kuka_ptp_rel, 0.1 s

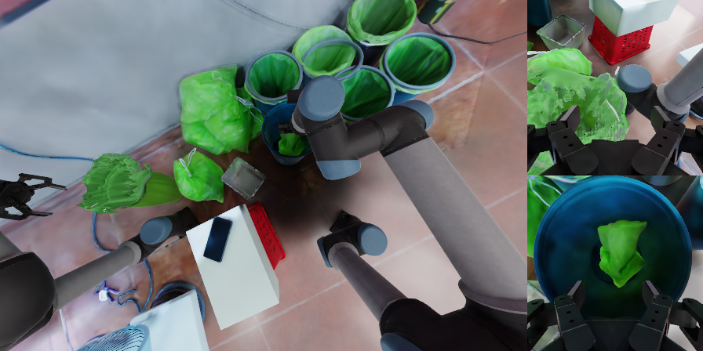R joints -212 -97 101 -108 -93 20, 410 -169 363, 23 5 -97, 6 -100 -3, 65. L joints -88 -99 86 -35 -110 144, 139 669 454, -24 -67 -71, -97 15 18, 80. Camera 164 -107 895, 14 11 -98, 1 -99 -11

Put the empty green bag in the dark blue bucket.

END
